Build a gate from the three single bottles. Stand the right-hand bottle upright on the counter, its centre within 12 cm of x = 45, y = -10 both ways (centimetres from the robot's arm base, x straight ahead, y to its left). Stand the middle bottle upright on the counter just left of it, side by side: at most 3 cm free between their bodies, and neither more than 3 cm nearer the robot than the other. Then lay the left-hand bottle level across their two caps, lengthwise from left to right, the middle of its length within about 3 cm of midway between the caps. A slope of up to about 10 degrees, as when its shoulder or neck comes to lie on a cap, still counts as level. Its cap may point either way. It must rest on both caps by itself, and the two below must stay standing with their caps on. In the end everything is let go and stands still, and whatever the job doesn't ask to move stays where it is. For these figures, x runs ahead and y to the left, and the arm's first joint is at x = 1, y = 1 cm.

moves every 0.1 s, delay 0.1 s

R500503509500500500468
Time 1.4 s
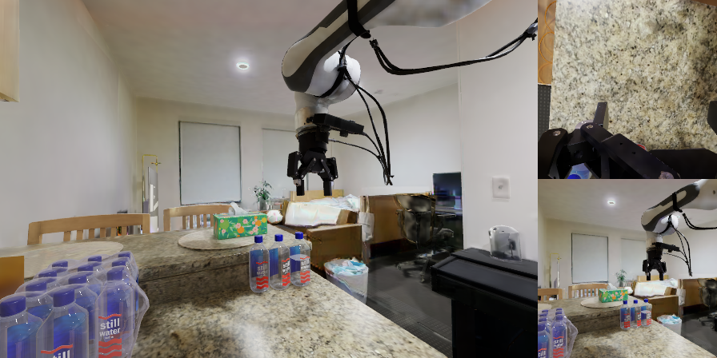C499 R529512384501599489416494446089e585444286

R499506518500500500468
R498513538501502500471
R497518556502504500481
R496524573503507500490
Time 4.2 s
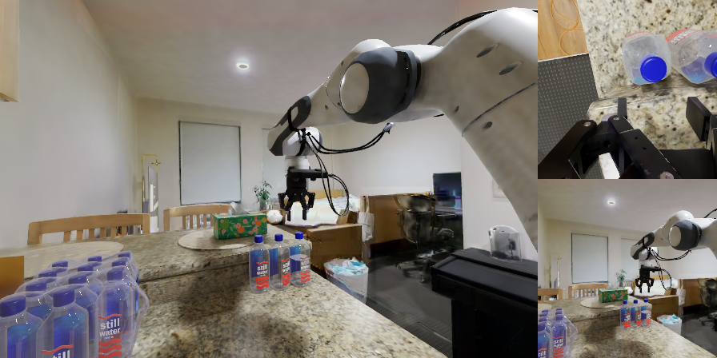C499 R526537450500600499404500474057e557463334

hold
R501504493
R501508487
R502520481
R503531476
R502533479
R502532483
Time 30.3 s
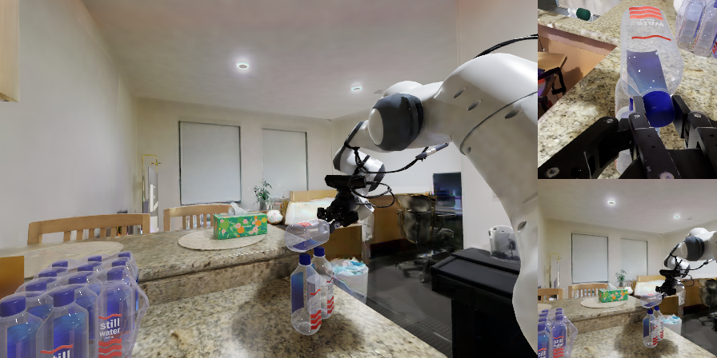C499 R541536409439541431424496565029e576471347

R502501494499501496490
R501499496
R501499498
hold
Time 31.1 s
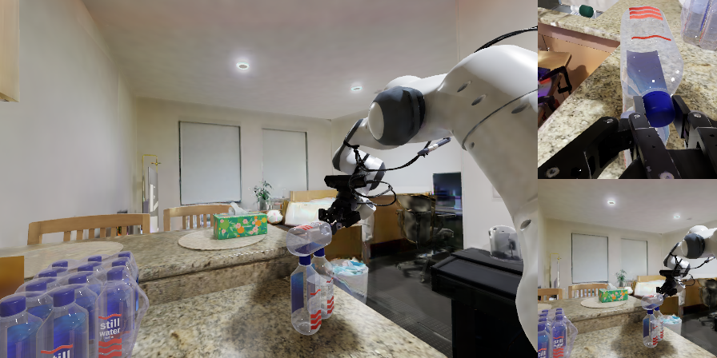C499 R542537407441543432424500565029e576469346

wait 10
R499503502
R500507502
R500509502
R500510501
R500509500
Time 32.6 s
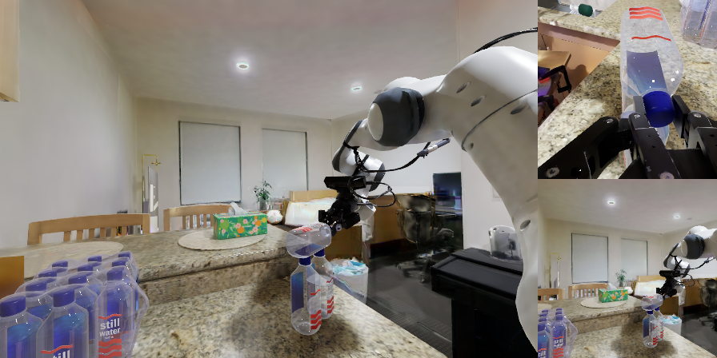C499 R542538407441543432425501566029e575469346

R500507500
R500505500500499501533
R500504500501499501533
R500503500501499501533
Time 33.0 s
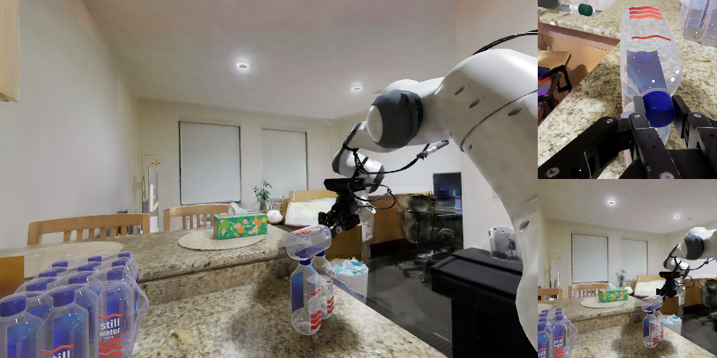C499 R542539407441542431425501566034e575470347

R500503500501499501524
R500502500501499501515
R500502500501499501507
R501502500
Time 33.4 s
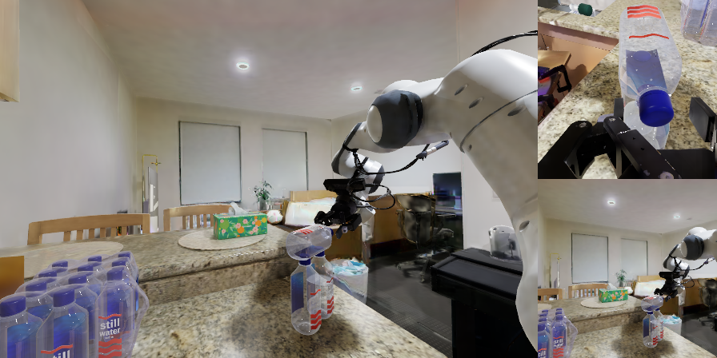C499 R542540407441542431425501566062e575470347

hold
hold
hold
hold
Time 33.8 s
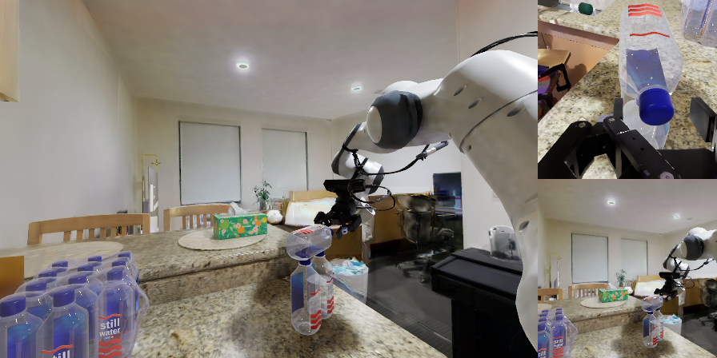C499 R542540407441542431424500565063e575470347

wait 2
R506496506
R511491512
R520481521
R527471527
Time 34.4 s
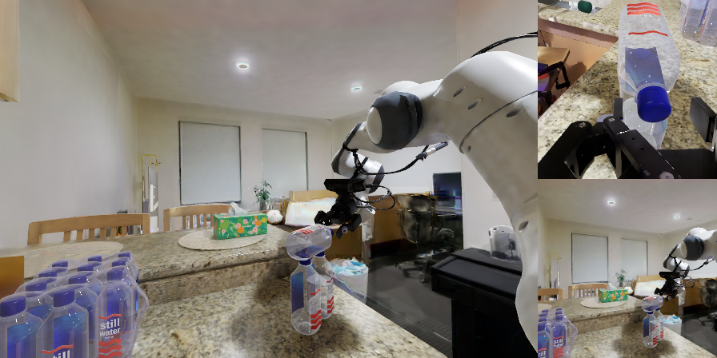C499 R543539409441543432424499565063e576471348

R527466527
R522466525497500500500
R513473519496500501500
R506479514496500501500
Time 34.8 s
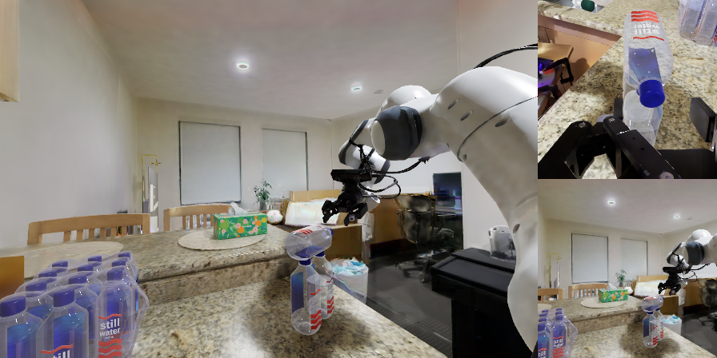C499 R550531416441545433424498565063e580475351

R501487509496500500500
R499491506496501500500
R498492503496501501500
R498491501496501501500
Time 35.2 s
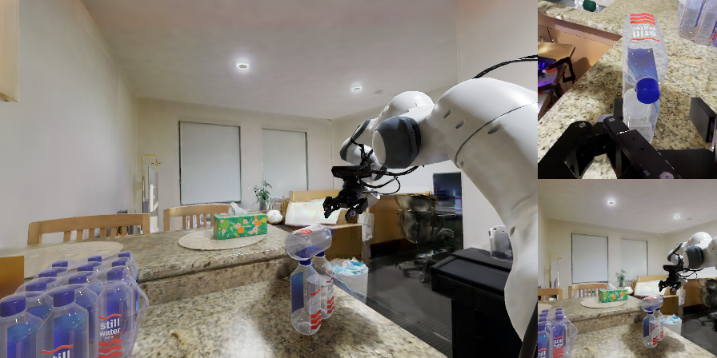C499 R552529418442545432423498564063e581478354

R498491501495501501500
R498491500496501501500
R499493501497501501500
R500496501
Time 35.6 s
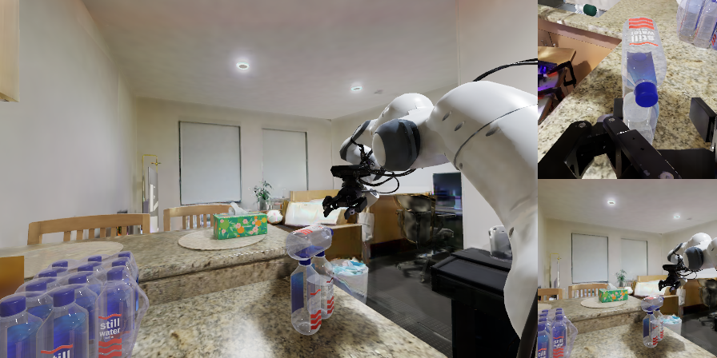C499 R551528418442544431424500565063e582480355

R500498500
hold
hold
hold
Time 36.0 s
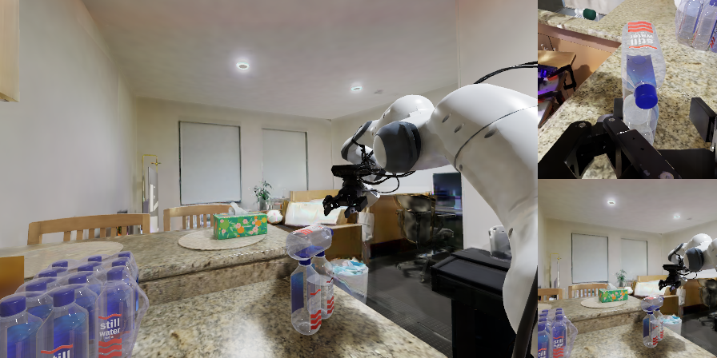C499 R552527419441542431424500565063e582480355

hold
hold
hold
hold
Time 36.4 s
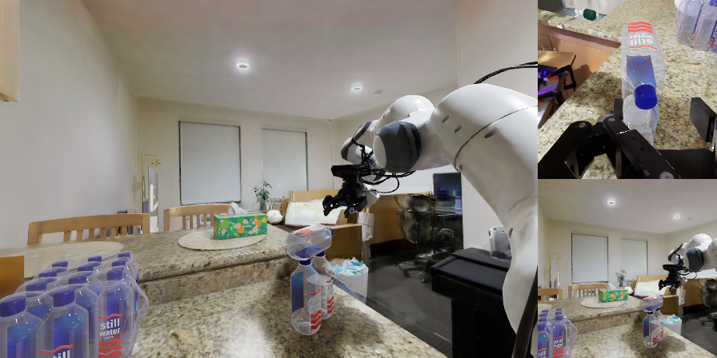C499 R551527419441542431424500565063e582481355

hold
hold
hold
hold
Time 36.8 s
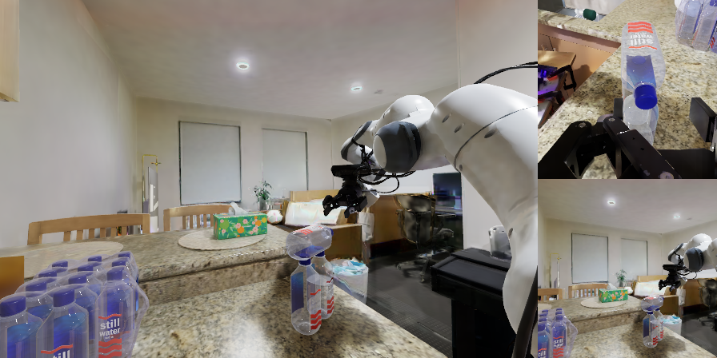C499 R551527419441542431424500565063e582481355

hold
hold
hold
hold
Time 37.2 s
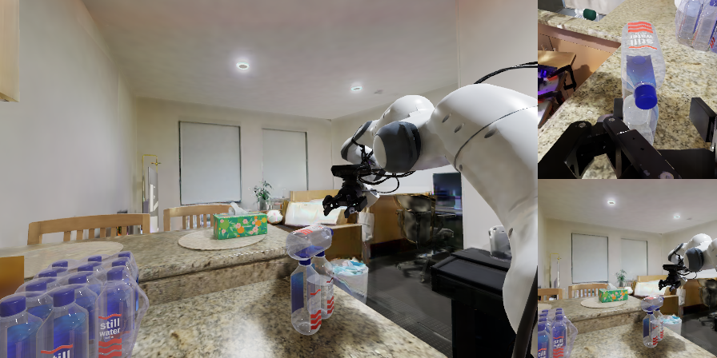C499 R551527419441542431424500565063e582481355

done
